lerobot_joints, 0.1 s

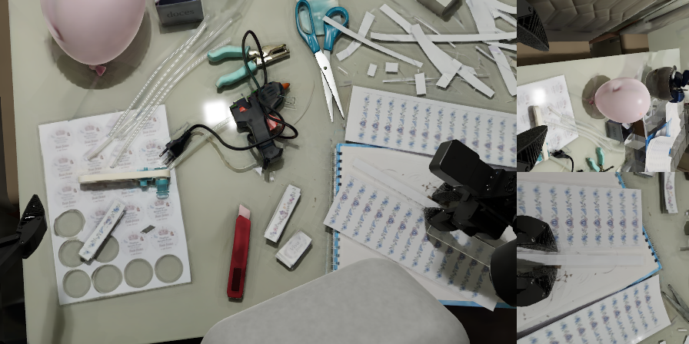R joints 21 -37 6 -136 28 67 65, 288 -269 26, 22 26 -94, 78 -63 1, 22. L joints 19 11 29 -153 -15 75 -56, 375 343 202, 77 -21 -60, -27 -96 0, 92. Camera 140 35 1111, 22 -3 -98, -16 -99 0
{"right_j1.pos": 20.5, "right_j2.pos": -37.3, "right_j3.pos": 6.4, "right_j4.pos": -136.3, "right_j5.pos": 28.1, "right_j6.pos": 67.5, "right_j7.pos": 64.8, "right_grip.pos": 23, "left_j1.pos": 19.3, "left_j2.pos": 10.9, "left_j3.pos": 29.0, "left_j4.pos": -153.3, "left_j5.pos": -14.6, "left_j6.pos": 74.6, "left_j7.pos": -56.0, "left_grip.pos": 100}

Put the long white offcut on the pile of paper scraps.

{"right_j1.pos": 20.6, "right_j2.pos": -36.8, "right_j3.pos": 6.3, "right_j4.pos": -135.5, "right_j5.pos": 27.9, "right_j6.pos": 66.6, "right_j7.pos": 64.4, "right_grip.pos": 23, "left_j1.pos": 19.3, "left_j2.pos": 10.9, "left_j3.pos": 29.0, "left_j4.pos": -153.3, "left_j5.pos": -14.6, "left_j6.pos": 74.6, "left_j7.pos": -56.0, "left_grip.pos": 100}
